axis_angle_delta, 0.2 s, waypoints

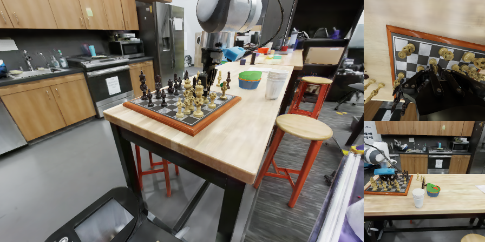R 541 -57 64, 8 3 -100, -31 95 0, 20. Camera 156 423 273, 65 -58 -49, -68 -74 -2

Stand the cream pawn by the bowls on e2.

position: 0.0 0.0 0.0; rotation: 0.61 -0.71 -0.35 0.1; gripper: 0.4
